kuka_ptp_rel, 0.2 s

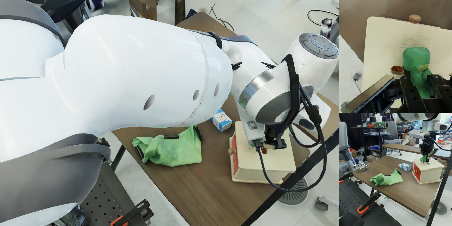R joints -24 51 15 -79 -17 129 23, 717 -153 134, 0 -1 -100, 42 91 -1, 22. Camera 324 -296 791, 29 45 -84, 84 -54 0

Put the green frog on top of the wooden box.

PTP_REL {A1 0.27, A2 -0.08, A3 -0.40, A4 -0.11, A5 0.29, A6 0.30, A7 -0.32}
GRIP(0.0)
